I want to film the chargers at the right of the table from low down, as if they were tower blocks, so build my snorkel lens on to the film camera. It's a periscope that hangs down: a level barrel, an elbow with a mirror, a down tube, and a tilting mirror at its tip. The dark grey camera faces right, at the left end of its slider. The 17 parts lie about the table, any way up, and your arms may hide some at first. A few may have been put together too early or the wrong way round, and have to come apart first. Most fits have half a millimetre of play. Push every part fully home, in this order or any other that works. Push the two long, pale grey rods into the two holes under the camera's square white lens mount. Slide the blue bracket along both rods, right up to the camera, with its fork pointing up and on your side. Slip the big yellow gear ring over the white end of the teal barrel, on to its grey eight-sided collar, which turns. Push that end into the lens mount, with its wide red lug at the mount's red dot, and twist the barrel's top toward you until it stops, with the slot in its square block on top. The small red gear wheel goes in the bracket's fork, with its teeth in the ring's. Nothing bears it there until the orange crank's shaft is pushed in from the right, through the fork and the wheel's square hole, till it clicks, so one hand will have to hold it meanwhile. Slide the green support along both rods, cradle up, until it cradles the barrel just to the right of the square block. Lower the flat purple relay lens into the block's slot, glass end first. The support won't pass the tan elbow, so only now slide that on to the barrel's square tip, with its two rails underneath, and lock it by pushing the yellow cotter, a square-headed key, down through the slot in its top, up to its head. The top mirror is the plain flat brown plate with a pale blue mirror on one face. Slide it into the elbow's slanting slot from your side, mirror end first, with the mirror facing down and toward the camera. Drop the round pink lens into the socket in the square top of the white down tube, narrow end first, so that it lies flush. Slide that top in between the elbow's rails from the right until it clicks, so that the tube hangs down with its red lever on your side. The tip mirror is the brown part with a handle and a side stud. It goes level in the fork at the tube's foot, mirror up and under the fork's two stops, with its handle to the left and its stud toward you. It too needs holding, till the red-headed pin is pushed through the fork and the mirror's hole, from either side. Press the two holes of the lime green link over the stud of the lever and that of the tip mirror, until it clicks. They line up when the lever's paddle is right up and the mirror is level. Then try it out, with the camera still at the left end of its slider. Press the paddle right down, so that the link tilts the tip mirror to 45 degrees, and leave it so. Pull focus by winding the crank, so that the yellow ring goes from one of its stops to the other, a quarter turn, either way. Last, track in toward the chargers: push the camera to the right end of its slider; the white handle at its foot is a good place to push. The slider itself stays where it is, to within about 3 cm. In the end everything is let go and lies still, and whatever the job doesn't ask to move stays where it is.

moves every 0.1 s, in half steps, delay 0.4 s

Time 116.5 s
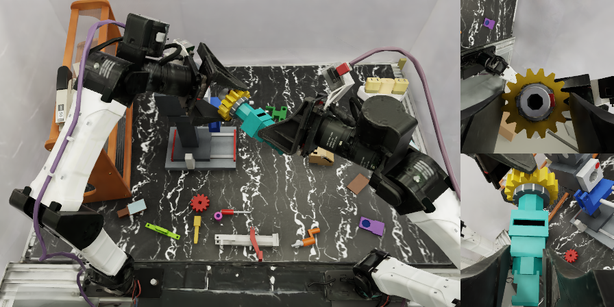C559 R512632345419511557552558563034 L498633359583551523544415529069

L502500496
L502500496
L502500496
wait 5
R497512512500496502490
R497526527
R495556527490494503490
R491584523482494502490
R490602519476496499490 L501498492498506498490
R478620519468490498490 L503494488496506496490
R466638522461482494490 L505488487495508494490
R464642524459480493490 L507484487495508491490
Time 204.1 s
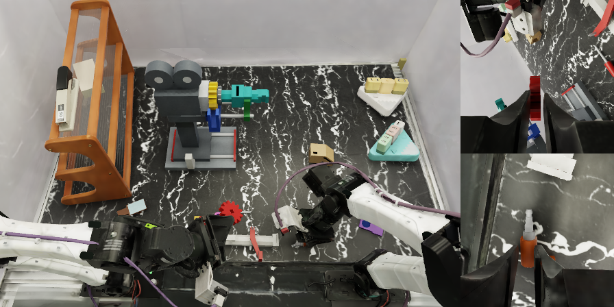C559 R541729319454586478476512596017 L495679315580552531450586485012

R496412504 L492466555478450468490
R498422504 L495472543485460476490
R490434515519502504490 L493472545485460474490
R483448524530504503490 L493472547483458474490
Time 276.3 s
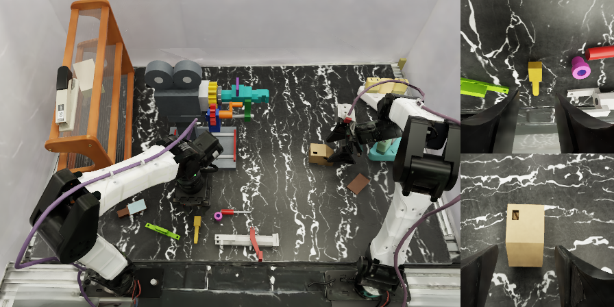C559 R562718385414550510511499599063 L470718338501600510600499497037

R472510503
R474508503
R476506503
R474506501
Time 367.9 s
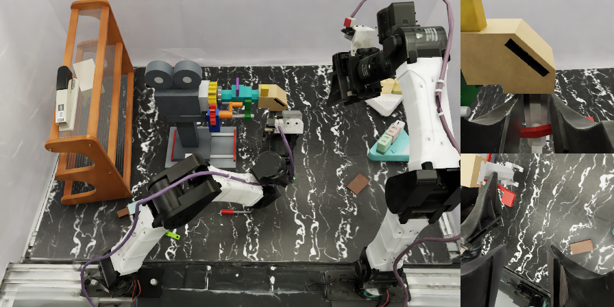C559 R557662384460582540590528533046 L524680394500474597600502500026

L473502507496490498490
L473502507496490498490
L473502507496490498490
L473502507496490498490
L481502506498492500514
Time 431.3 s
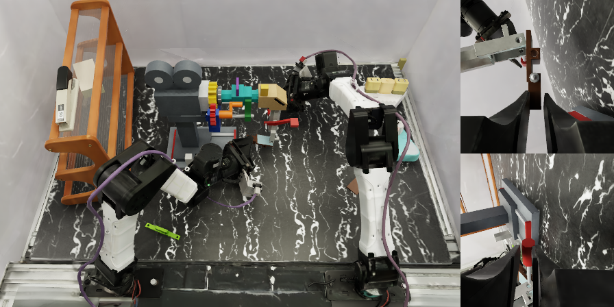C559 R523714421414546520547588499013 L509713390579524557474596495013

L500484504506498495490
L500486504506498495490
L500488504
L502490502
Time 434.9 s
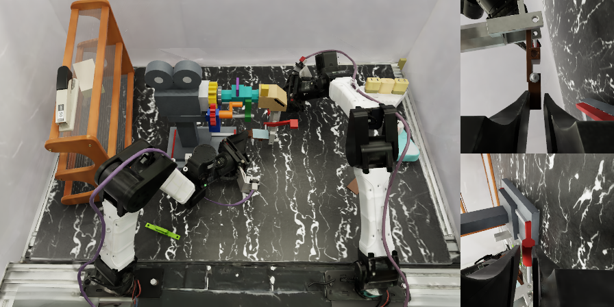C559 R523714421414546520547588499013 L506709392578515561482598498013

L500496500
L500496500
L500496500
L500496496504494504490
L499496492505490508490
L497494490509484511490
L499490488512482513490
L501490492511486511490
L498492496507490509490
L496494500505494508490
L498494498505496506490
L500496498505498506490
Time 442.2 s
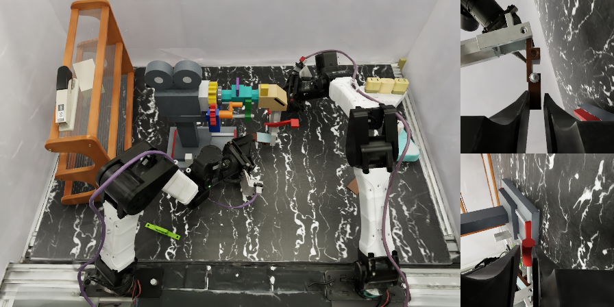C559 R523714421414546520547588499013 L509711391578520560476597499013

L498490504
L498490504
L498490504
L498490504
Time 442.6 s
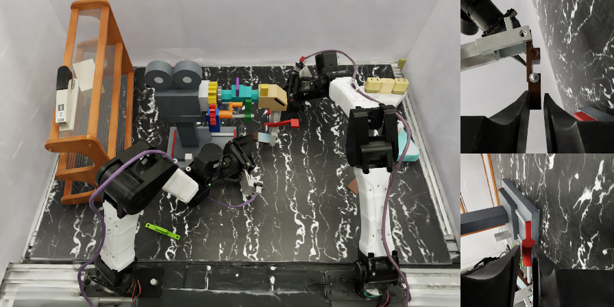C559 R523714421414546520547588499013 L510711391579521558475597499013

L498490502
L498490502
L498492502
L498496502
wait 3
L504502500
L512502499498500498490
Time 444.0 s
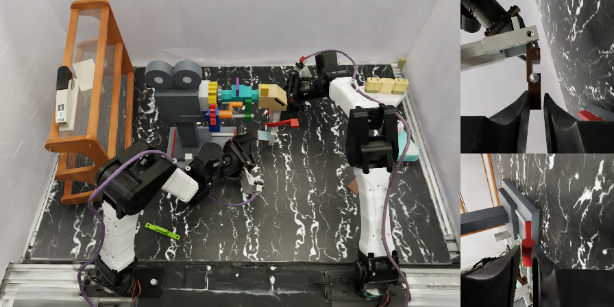C559 R523714421414546520547588499013 L510709392578520559476597500013

L521522492492504497490
L515528490492502499490
L513532488492502501490
L511532489492502501490
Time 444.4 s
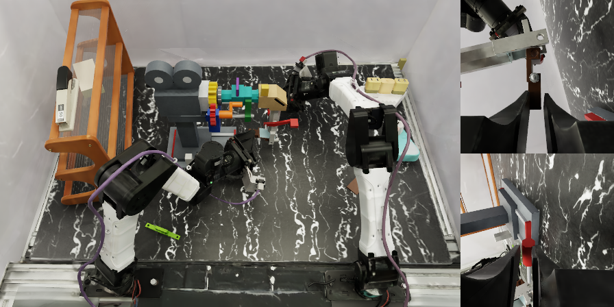C559 R523714421414546520547588499013 L510708392578518559477597501013

L511532489492502501490
L509530491492502501490
L505520493
L504506498
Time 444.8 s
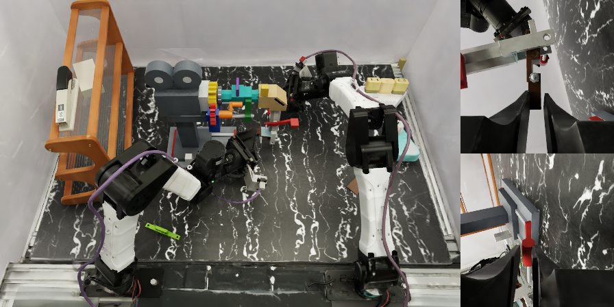C559 R523714421414546520547588499013 L512707392579517559478598501013

hold
hold
hold
L506496499502502502490
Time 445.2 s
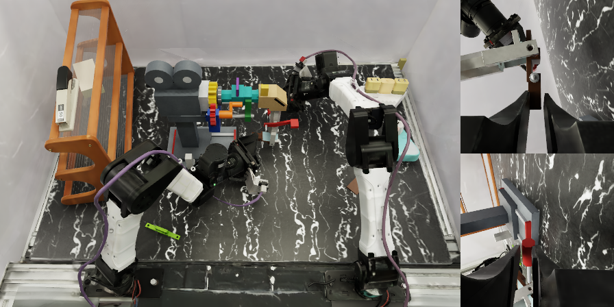C559 R523714421414546520547588499013 L513711391579520558478597497013

L510494499
L508494499
L506500497
hold
L500504498
L498504500
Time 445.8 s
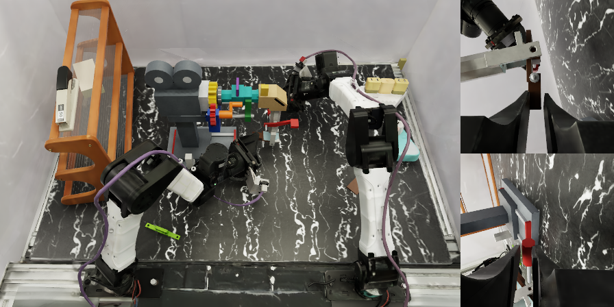C559 R523714421414546520547588499013 L514710391579519558478598498013

L498504500
L498504500
L498504500
hold
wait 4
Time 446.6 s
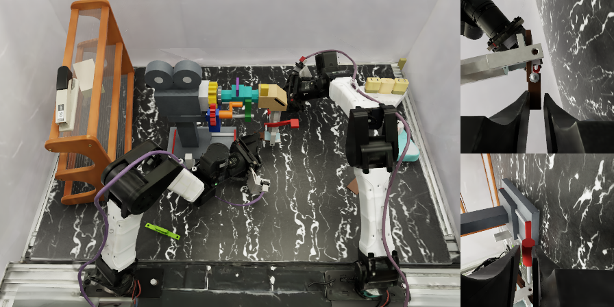C559 R523714421414546520547588499013 L514710391580519557478598498013

hold
hold
L500496500
L500498498
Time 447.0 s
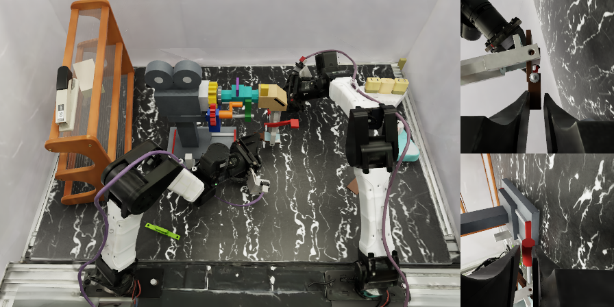C559 R523714421414546520547588499013 L514711391579520557477597498013

hold
hold
hold
hold
hold
hold
hold
hold
hold
hold
L500496498
L500496498
L502496498
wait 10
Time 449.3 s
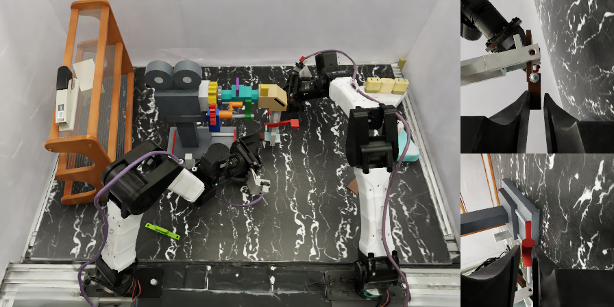C559 R523714421414546520547588499013 L514710391579520558477597498013

R501502492498500500490
R501504488496500498490
R502504484
R502494484498500498490
R504490483498500498490
R502482486
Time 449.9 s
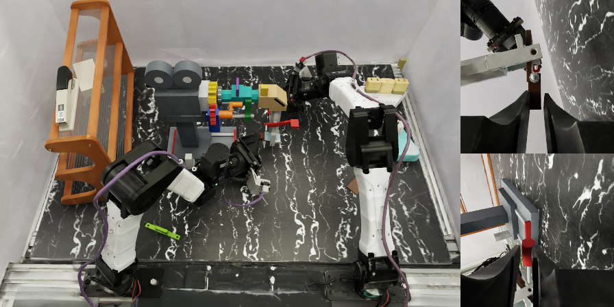C559 R523715421414547519547588498013 L514710391579520558477597498013

R501478492
R501478494
R502478500
R502480500
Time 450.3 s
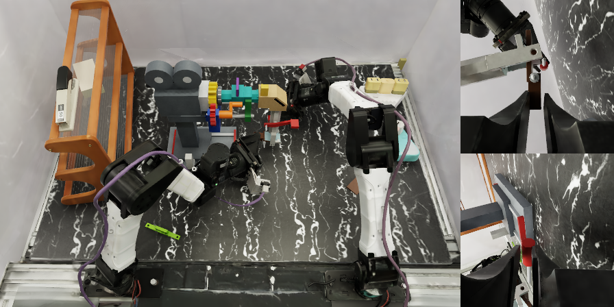C559 R523718418414548517548588494013 L514710391579520558477597498013

R500480502
R500480502
R500482502
R500484502
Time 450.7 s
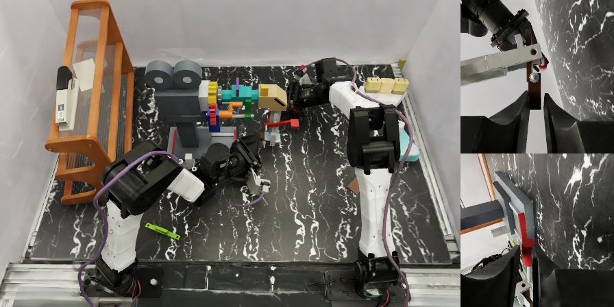C559 R523718417414548517548588493013 L514710391579520558477597498013

R498486500
R498488500
R498490498
R498490498
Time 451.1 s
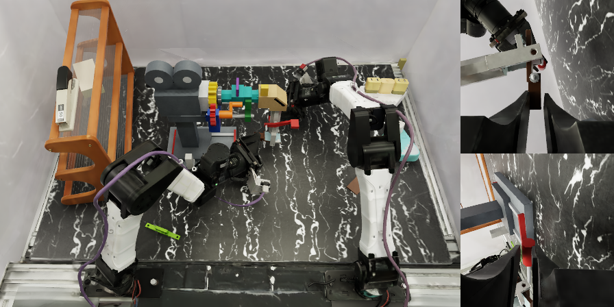C559 R524717417415549518549587495013 L514710391579520558477597498013

R498490498
R498492498
R498494498
hold
R500512498
R500516498
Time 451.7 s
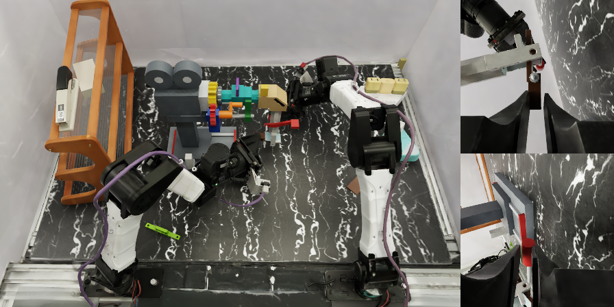C559 R524716417415549519549587496013 L514710391579520557477597498013

R500516498
R500514498
R500514498
R500514498
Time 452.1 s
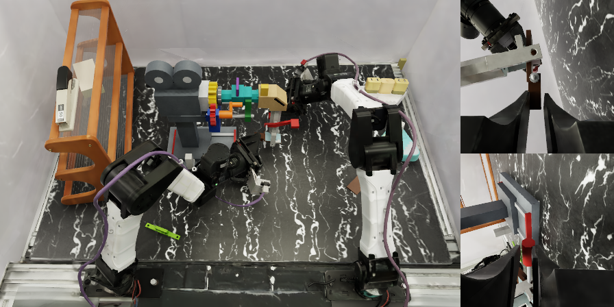C559 R523713417414548519548588497013 L515710391580520557477597498013

R500514498
R500514500
R500514500
R500514498494500499490
R502514498494500499490
R502512498
R502506500
R500498504
R500498504
R500498504
R501498506
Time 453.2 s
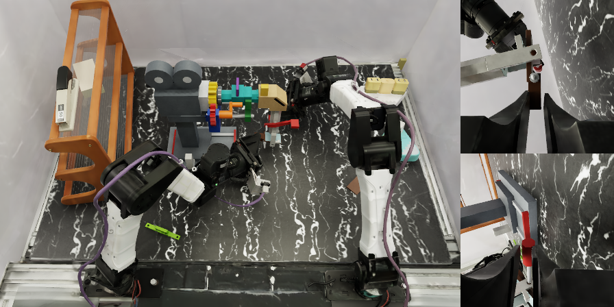C559 R523716416414548517548588494014 L515710390580520557477597498013

R503498506
R503498506
hold
hold
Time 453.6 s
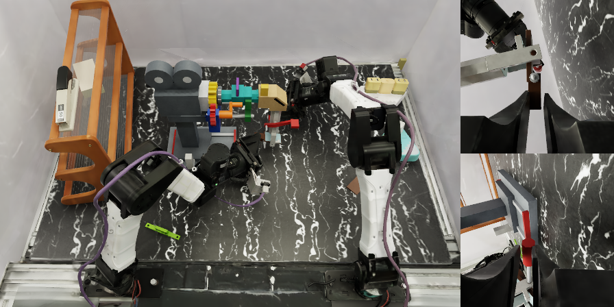C559 R523716416414548517548588493013 L515710390580520557477597498013

hold
hold
R502504502
R502504502
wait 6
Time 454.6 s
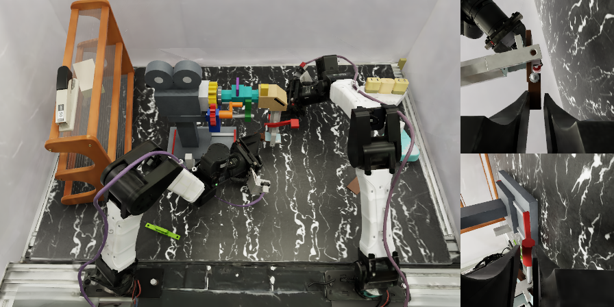C559 R523715417414548517548588494013 L514710391580520557477597498013

R499502494496500498490
R499504490494500499490
R498504486492500499490
R500504486490500499490
R500504484490500499490
R500506484490500499490
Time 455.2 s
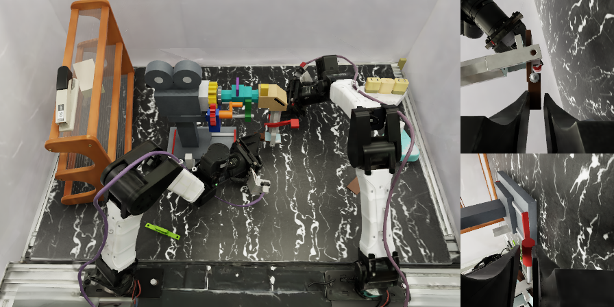C559 R524715417414549517549587494013 L514710391580520557477597498013

R498504486490500501490
R500504486490500501490
R500504486492500501490
R501504488492500501490
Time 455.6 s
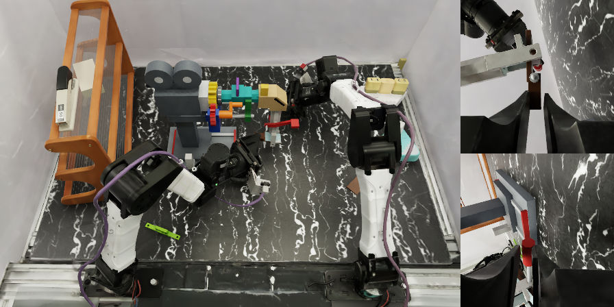C559 R524716416415549516549587492014 L514710391580520557477597498013

R501504488492500501490
R499504490494500501490
R499502492
R499502494
R500502496
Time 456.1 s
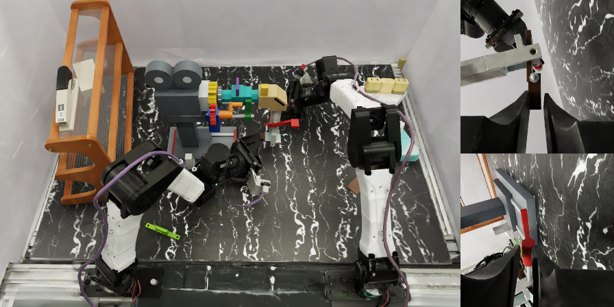C559 R524716415415550515549587491014 L514710391580520557477597498013

hold
hold
hold
hold
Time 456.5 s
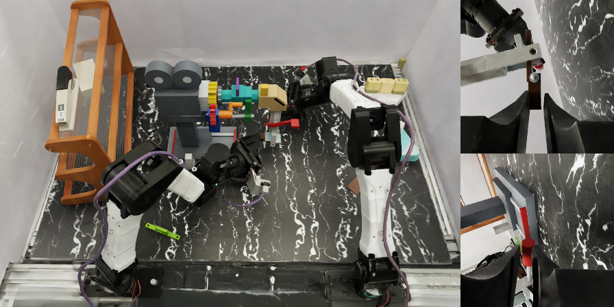C559 R524716414415550515549587489014 L514710391580520557477597498013

hold
hold
hold
R500496496506500499490
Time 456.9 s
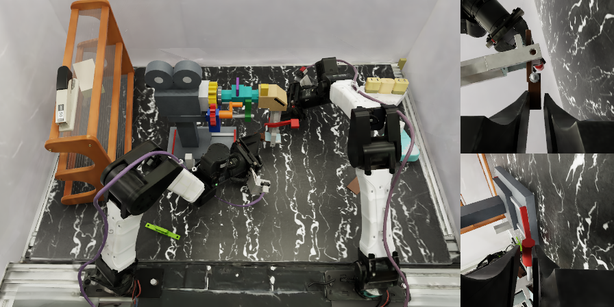C559 R524716414414550514548587488014 L514710391580520557477597498013

R499494490510498499490
R496492486514498498490
R497492488514498496490
R497492488512498497490
R494496485508498497490
R494496481504498496490
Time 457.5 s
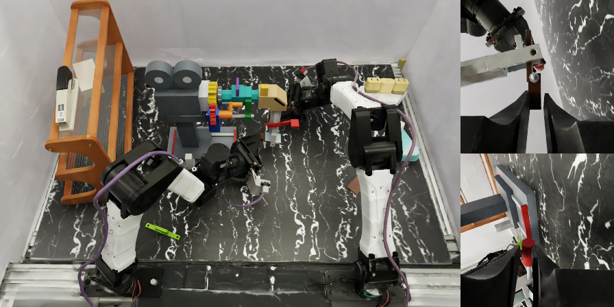C559 R524716413414548514547588489014 L515710390580520557477597498013

R494498483
R494498481
R493498477
R493500473
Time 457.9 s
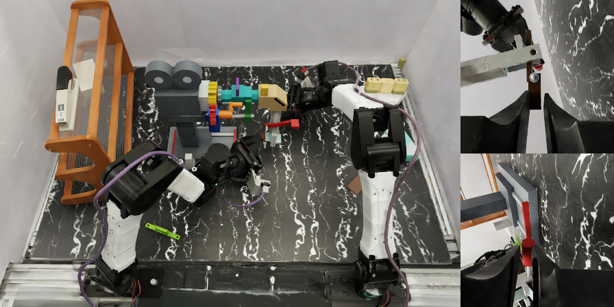C559 R524715411413547516547588492014 L515710390580520557477597498013

R493500475
R491500473496498496490
R490502469494496497490
R490502465492496497490
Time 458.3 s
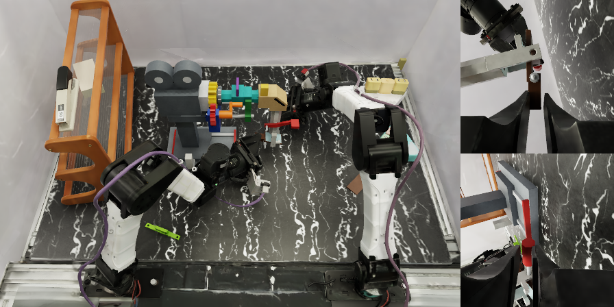C559 R524715410413547517546588494013 L515710390580520556477597498013

R490502467492496497490
R490502463492496497490
R490502461492496497490
R490502461490496497490
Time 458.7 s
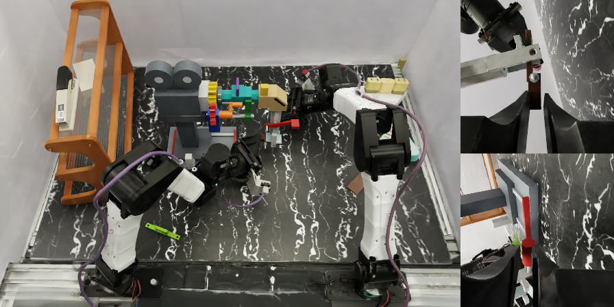C559 R524715409413547518546588495013 L515710390580520556477597498013

R488502465490496497490
R488502467488496497490
R488502467488496497490
R488504469488496497490
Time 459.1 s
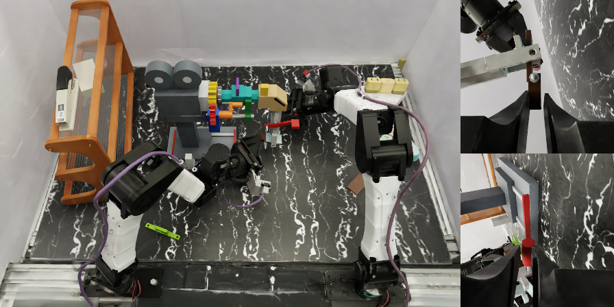C559 R524715408413546519547588496013 L515710390580520556477597498013

R488502469488496497490
R489502471488496497490
R489502471490496497490
R489502473490496497490
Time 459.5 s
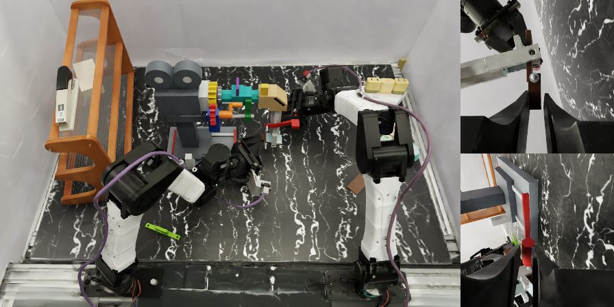C559 R524715407414547519547588496013 L515710390580520556477597498013

R489502473490496497490
R489502473490496497490
R491502477489496495490 L489496511500494500490
R494500481489496493490 L480494522502488500490
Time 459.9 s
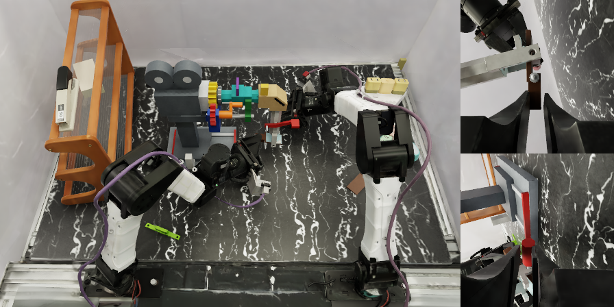C559 R524715407414547518547588496013 L515710390580520556477597498013

R494500483489496493490 L480494522502488500490
R493500477487496495490 L473490529504484500490
R492500469486496498490 L468488534504480500490
R490500465486496500490 L464488538506478499490
R490500463484496500490 L462486539506478499490
R492500461484494502490 L461486543506476499490
R489500459482494502490 L455484547506474499490
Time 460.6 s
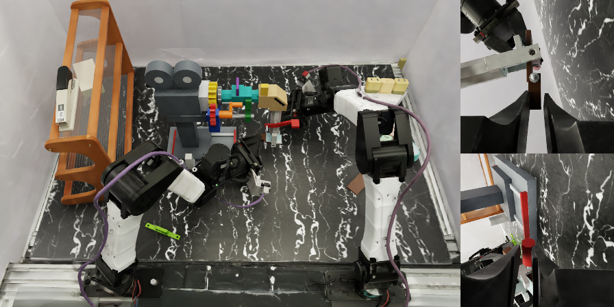C559 R524715406414549518549587495013 L515710390580520556477597498013

R489500455482494502490 L451482550508470499490
R491500453482494502490 L450482552508470499490
R489500455482494502490 L450482552508470499490
R492500463484494502490 L452482552508472499490
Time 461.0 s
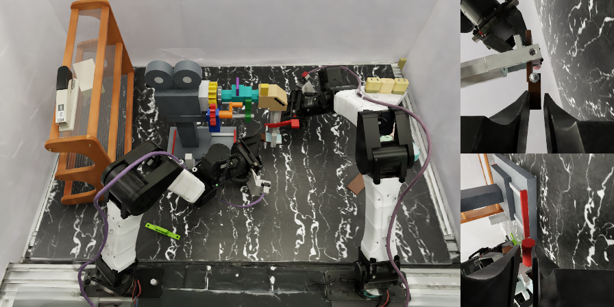C559 R524715406415549518549587495013 L515710390580520557477597498013

R492500463482494502490 L451482550508472499490
R492500463482494502490 L452482552508472499490
R490500463484494502490 L452482552508472499490
R492500463484494502490 L451482550508472499490
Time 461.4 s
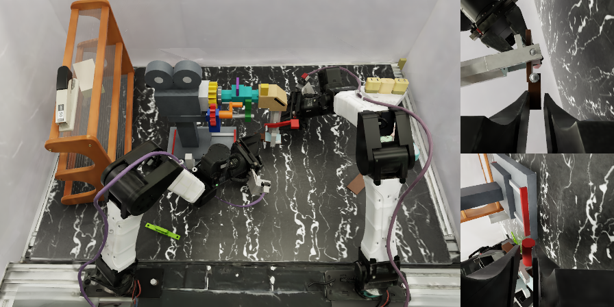C559 R524715404415549517549587494014 L515710390579520558477597498013

R492500463484494502490 L451482550508472499490
R492500463482494502490 L451482550508472499490
R492500463482494502490 L451482550508472499490
R490500463484494502490 L451482550508472499490
R491500473486496504490 L464486538506478499490
R492500481490496503490 L479490525504486500490
R492500481490496503490 L479490525504486500490
R489498473486494504490 L468486536506478499490
R488500467485494506490 L459484543506474499490
R486498461483492506490 L453482550508470499490
R485500459481492506490 L450480552508468499490
R483498456479492506490 L446478556508466499490
R483498454479492506490 L442478559510464499490
R482498450477490509490 L437476564510462499490
R482498448475490509490 L433474566510458499490
R480498444473490509490 L429472570510456499490
R479498442473490509490 L428472573510456499490
R479498442473490509490 L427472571512456499490
R481498442473490509490 L427472571510456499490
R481498442473490509490 L429472570510456499490
R481498442473488509490 L429472570510456499490
R481498442473488509490 L429472570510458499490
R481498442473488509490 L429472570510458499490
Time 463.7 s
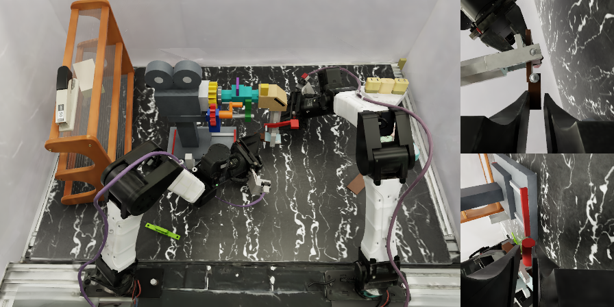C559 R523715404414549517549587494013 L514710391579520558477597498013

R481498442473488509490 L429472570510458499490
R481498442473488509490 L429472570510458499490
R481498442473488507490 L429472570510458499490
R481498442473488509490 L429472570510458499490
R485498459481492506490 L451480550508470499490
R489498471486492504490 L468486534506480499490
R489498477488494503490 L473490527504482500490
R486498465483492506490 L460484541506474499490
R483498458479490508490 L449480550508468499490
R480498452477488509490 L442478559508464499490
R480498450477488509490 L438476561510462499490
R480498444475488509490 L433474564510460499490
R477498442473488511490 L429472568510458499490
R477496438471486511490 L426472573512454499490
R476496434469486512490 L420470575512452499490
R474496430467486512490 L416468580512450499490
R474496428467486512490 L413466582512448499490
R474496428465486512490 L411466583514448498490
R474496428465486512490 L411466583514448498490
R474496428467484512490 L413466582514448498490
R474496428467484512490 L413466582514448498490
R474496428467486512490 L413466582514448498490
R474496428467486512490 L413466582514448496490
R474496428467484512490 L413466582514448496490
R474496428467484512490 L413466582514448496490
R474496428467484512490 L413466582514448498490
R474496428467484512490 L413466582512448499490
R476496428467484512490 L413466582514448496490
R480498444475488509490 L435474562510460499490
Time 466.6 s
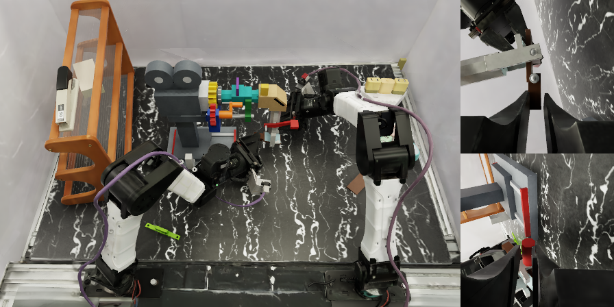C559 R523715404414549518548587494013 L514710391579520559477597498013

R486498461481492506490 L457482543506472499490
R487498471487494506490 L469488530504480500490
R483498460481490508490 L455482545508472499490
R480498448475488509490 L442478557508464499490
R477498440473488511490 L433474566510458499490
R477498438471488511490 L429474568510456499490
R474496432469486512490 L424470573512454499490
R474496428467486512490 L418468578512450499490
R473496425465484512490 L414466580512448499490
R471496423463484514490 L409464583514446496490
R471496419461484514490 L405464587514444496490
R470496415459482515490 L401462590514442496490
R470494413459482515490 L398460592516440496490
R470494413459482515490 L398460592516440496490
R470494413459482515490 L398460592514440496490
R470494413459482515490 L398460592514440496490
R470494413459482515490 L398460592514440496490
R470494413459482515490 L398460592516440496490
R470494413459482515490 L398460592516440496490
R470494413459482515490 L398460592514440496490
R470494413459482515490 L398460592516440496490
R470494413459482515490 L398460592516440496490
R470494413459482515490 L398460592516440496490
R476496432467486512490 L420470571512452499490
R482496450477490509490 L443478551508466499490
R485496459481492508490 L452482542508472499490
R491496477488496503490 L474490523504484500490
R499498494498498500490 L494498503500496500490
R500498504502500500490 L505502493500502500490
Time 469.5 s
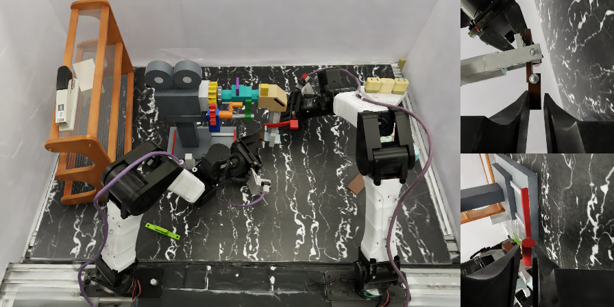C559 R523715405414548518548588494013 L514710391578520559477597498013

R500498502502500500526 L504502496500502500526
R500498500500500500526 L502502496500500500526
R500498500500500500523 L502502496500502500523
R499492508 L507502493
R499488512 L509502491498506500500
R499488512 L509500491498506500500
R499488512 L509500491
R499488512 L505502493
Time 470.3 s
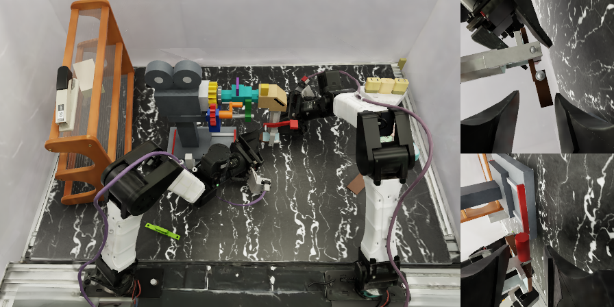C559 R523716403414549516548587492038 L513710392577520561476597497038

R499488512 L506502495
R513482513 L489500495
R528476513 L475500497
R546470511 L465498496
R553470504 L462496500
R556472500 L468492502
R547474493 L476490501
R531478488 L484488500506504497500
